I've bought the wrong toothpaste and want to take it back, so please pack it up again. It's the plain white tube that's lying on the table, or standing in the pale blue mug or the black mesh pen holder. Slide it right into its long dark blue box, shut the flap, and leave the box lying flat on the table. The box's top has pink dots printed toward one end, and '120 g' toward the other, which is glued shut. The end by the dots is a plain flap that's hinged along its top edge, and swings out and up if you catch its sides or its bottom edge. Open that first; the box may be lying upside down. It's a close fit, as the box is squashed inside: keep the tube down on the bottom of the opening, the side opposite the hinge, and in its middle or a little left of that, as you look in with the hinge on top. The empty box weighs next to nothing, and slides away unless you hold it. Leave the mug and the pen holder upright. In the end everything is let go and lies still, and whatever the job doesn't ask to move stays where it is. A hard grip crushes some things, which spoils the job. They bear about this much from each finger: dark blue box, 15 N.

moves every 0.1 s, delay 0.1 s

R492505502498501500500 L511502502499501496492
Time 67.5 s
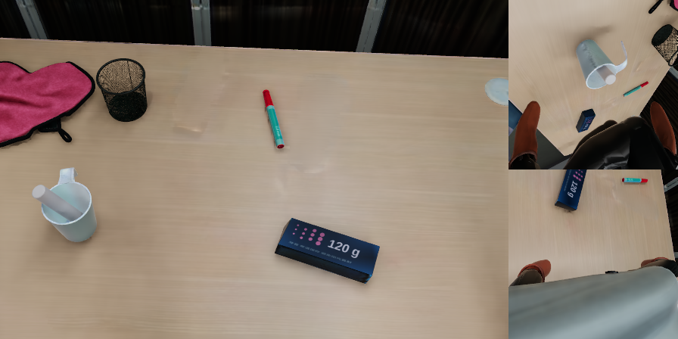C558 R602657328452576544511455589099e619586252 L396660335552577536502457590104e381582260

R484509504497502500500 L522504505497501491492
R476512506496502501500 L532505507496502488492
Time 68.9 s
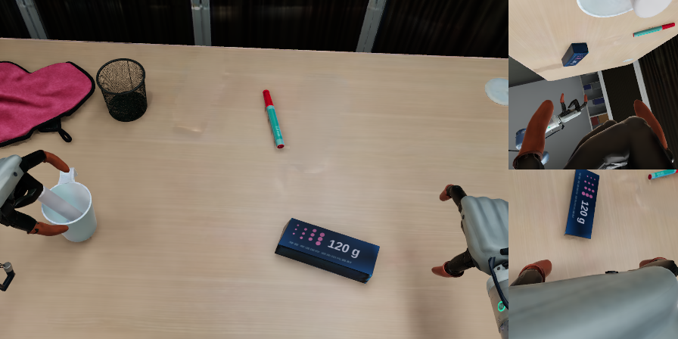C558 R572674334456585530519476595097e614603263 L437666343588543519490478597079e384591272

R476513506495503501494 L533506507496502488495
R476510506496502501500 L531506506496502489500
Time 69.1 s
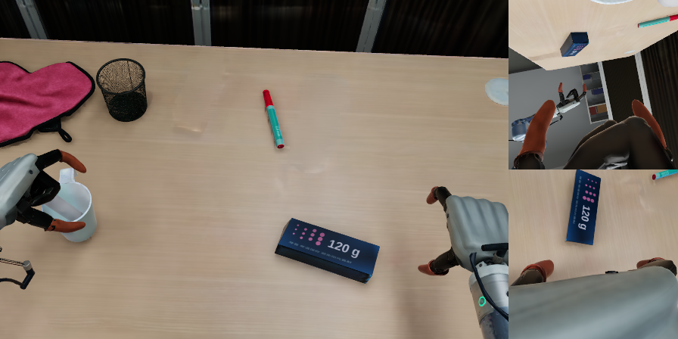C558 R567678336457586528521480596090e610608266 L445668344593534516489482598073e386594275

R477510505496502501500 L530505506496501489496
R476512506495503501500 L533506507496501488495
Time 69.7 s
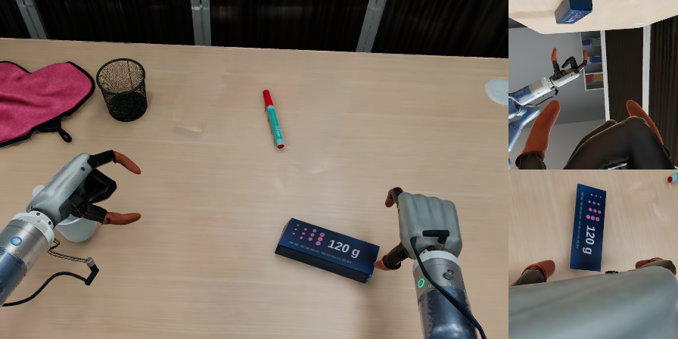C558 R553685339457588521526490596090e600619274 L464671348599511512489494599063e392603281

R477511505496502500494 L531505505496502490496
R478512505495502500494 L531505507496502488500
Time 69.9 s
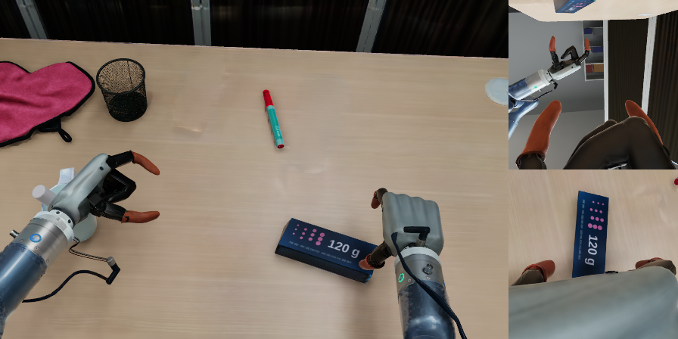C558 R549688340458589519527492596087e595622276 L469671350599504511490498599061e395607283

R478510505496502501500 L529506505497502490500
R488506503 L518504503499501495500
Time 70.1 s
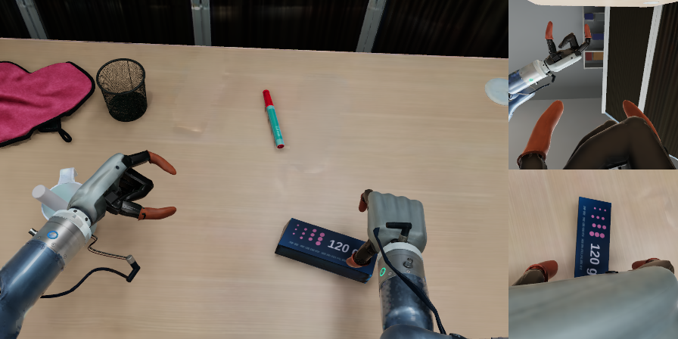C558 R544690341458589517528495596084e592624278 L475673351599496509491501600059e398610284

R490505502498501501500 L515502502498501495495
R491506503498501500500 L515502503498501494495
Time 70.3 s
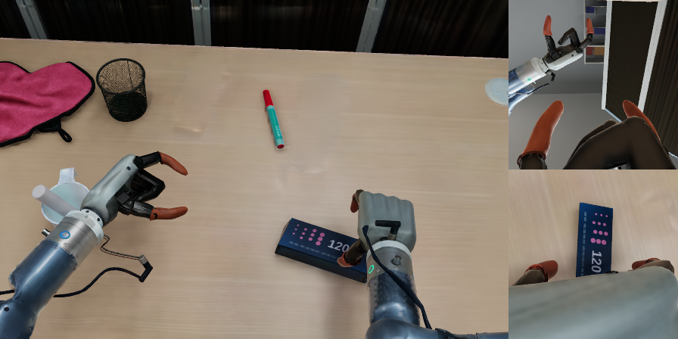C558 R543691341458589516529497596084e589625279 L478673351599493509491503600056e400612285

R488505503498501500500 L515502503499501495500
R490504502 L512503502499501496500
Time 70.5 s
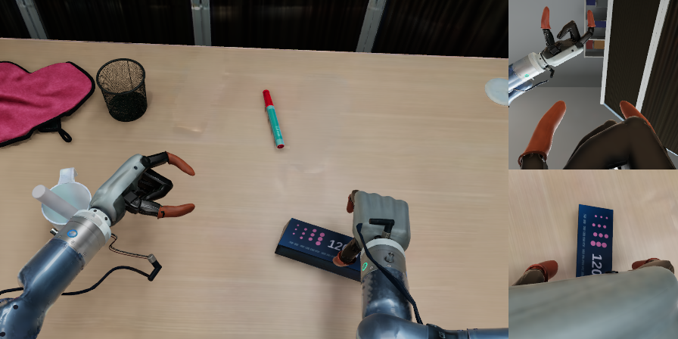C558 R541692342458589515529498596084e588626280 L480673352599490509492504600054e401613285

R493503502498501500500 L510502502499501497500
R495503502e493497510 L509502501499501498500
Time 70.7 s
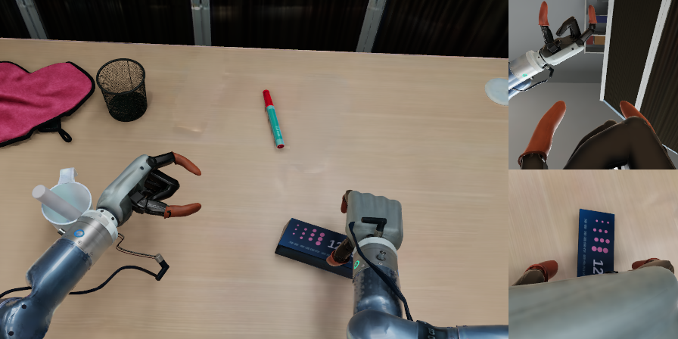C558 R539693342458590514530499595084e586626281 L482674352599487508492505600054e402614286

R494502502e493497510 L508501501499500497500
R495503501 L508501502
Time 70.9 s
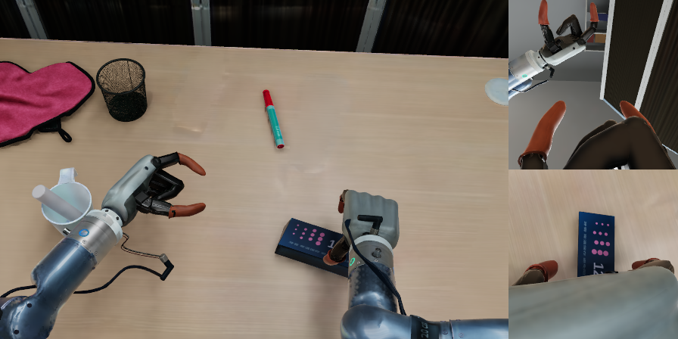C558 R537693343458590514530500595084e584626283 L484674352598485508493506600054e404615286

R495503501499500500500 L508501502499501498500
R496503500 L506501501
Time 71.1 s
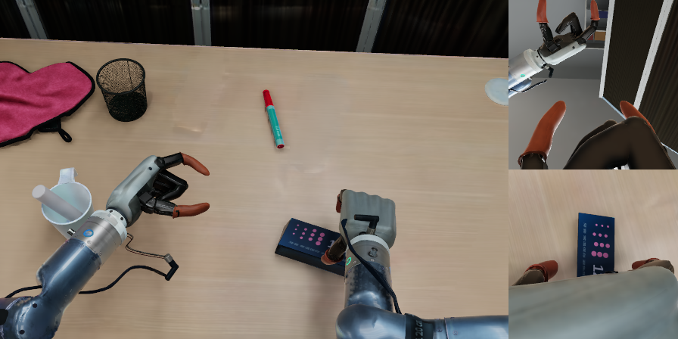C558 R537694343458590513530500595084e583626283 L485674352598484508493507600054e404616287

R498501500 L503501500
Re498497505
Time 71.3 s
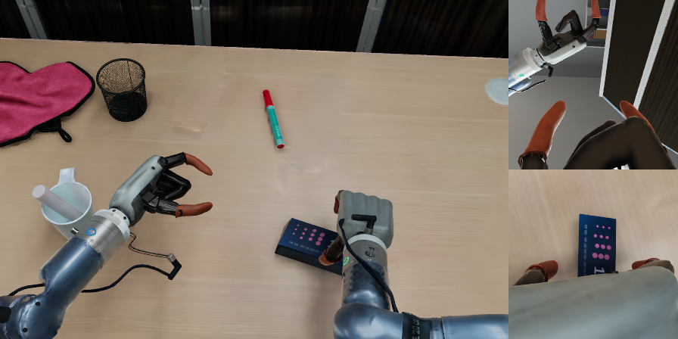C558 R536694343458590513530501595084e583626284 L486674353598483508493507600054e405616287

Re498497505
hold
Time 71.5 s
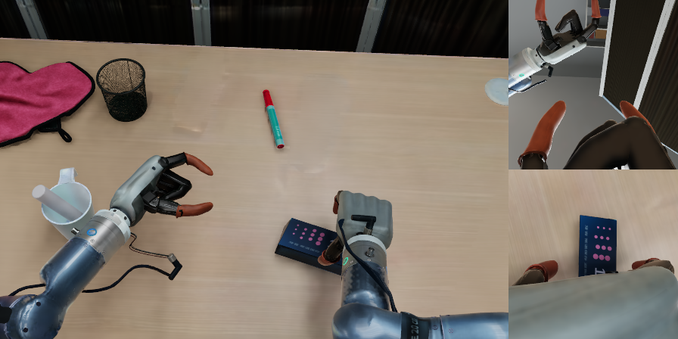C558 R536694343457590513531501595084e582626284 L486674353598483508493507600054e405616287

hold
hold
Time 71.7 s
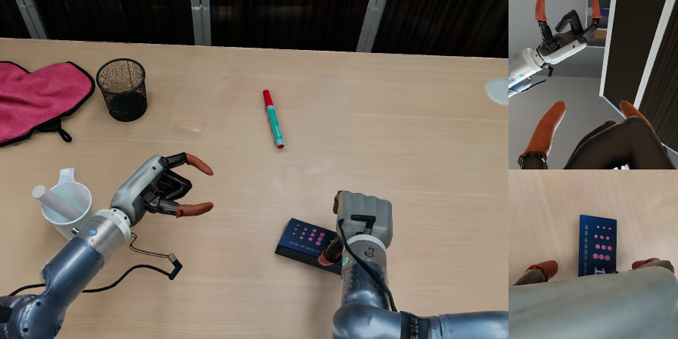C558 R536694343458590513530501595084e582626285 L487674353598483508493507600054e405616287

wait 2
R500512500499500500494
R501521500499500500494
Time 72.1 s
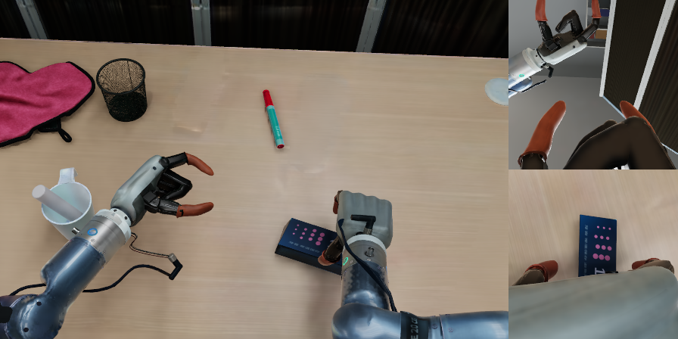C558 R536695343458590513531501595083e582626285 L487674353598483508494507600054e405616287

R499518499
R499515499
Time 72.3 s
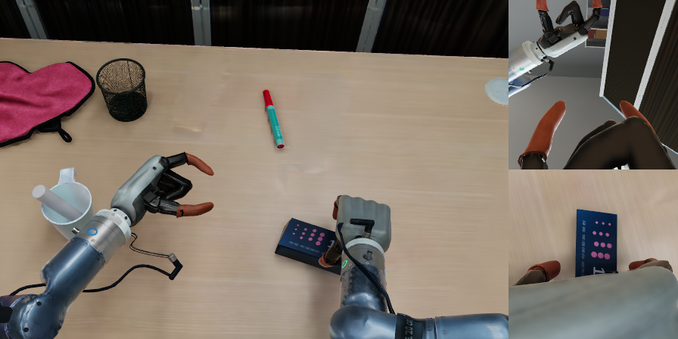C558 R537699343458590512531501595079e581627284 L487674353598483508494507600054e405616287

R499514499
R499513498e493500504
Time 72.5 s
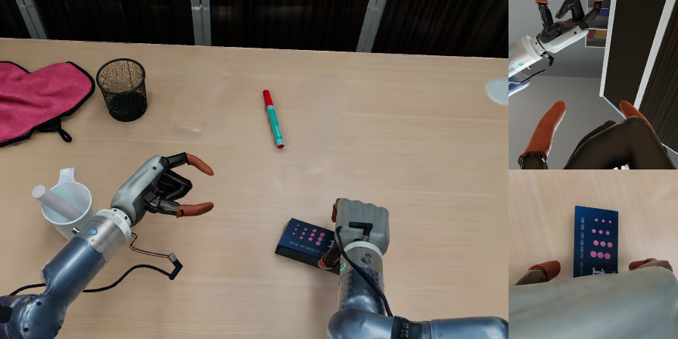C558 R537703343458590512531501595079e580627284 L487674353598483508494507600054e405616287

R499510499e493499506
R499506500
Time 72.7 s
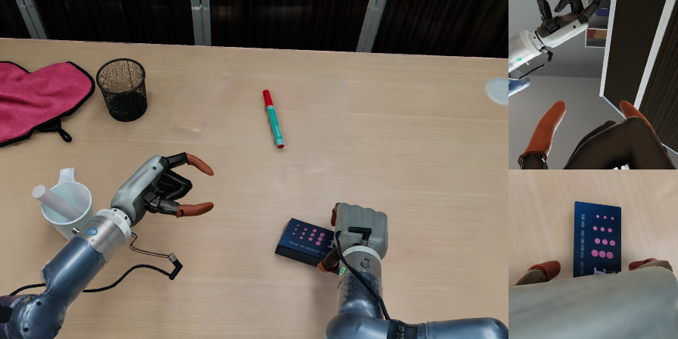C558 R537705343457590513531501595079e579628284 L487674353598483508494507600054e405616287

R499506499
R498507499
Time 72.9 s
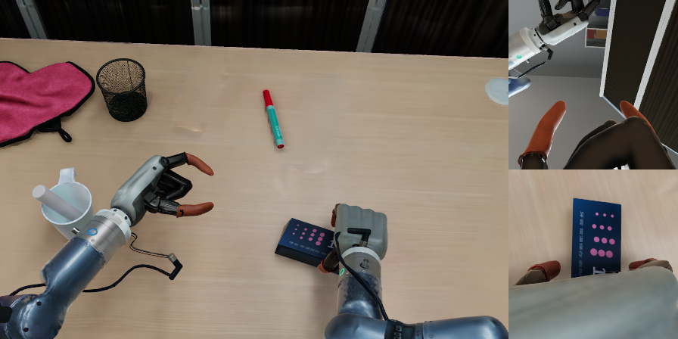C558 R537706343458590512531501595079e579628285 L487674353598483508494507600053e405616287

R498508499
R499508499e493500505
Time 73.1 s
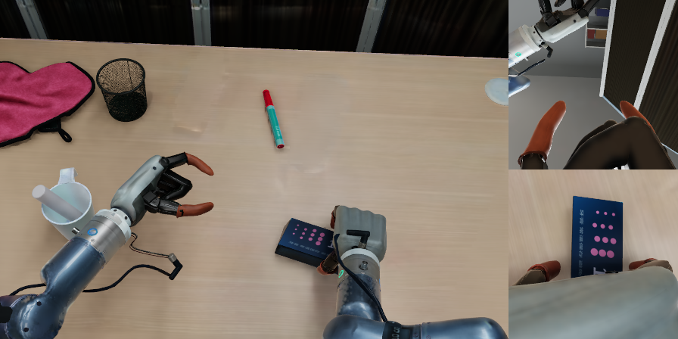C558 R537708343458590512531501595079e578628285 L487674353598483508494507600053e405616287

R499505499e494498506
R499501500500500499473
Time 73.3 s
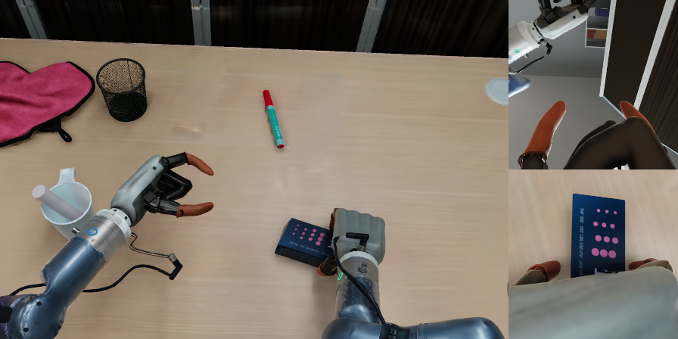C558 R536709342457590512530502595079e577628285 L487674353598483508494507600053e405616287

R500499501501500500473
R499500500500500500493
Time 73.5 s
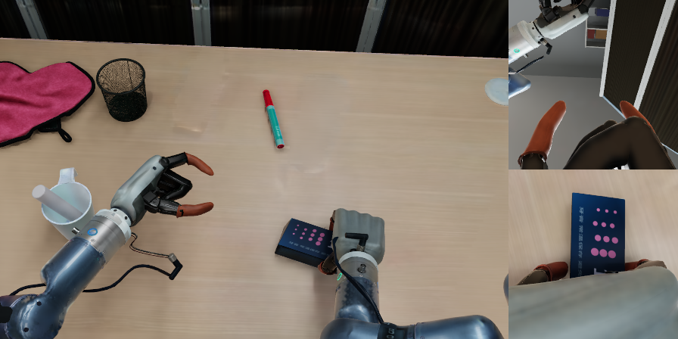C558 R537709343458590513531501595056e576628286 L487674353598483508494507600053e405616287

hold
hold
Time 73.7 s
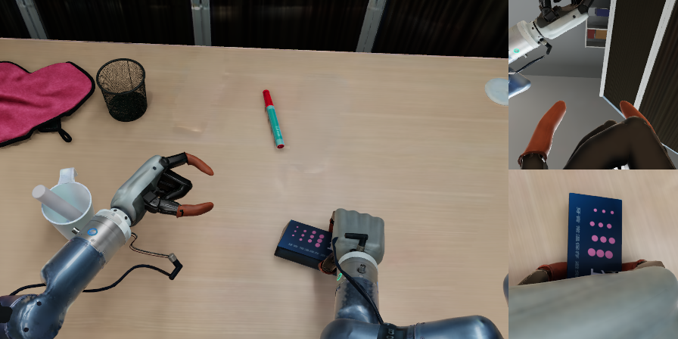C558 R537709343458590512531501595052e576628286 L487674353598483508494507600053e405616287

hold
hold
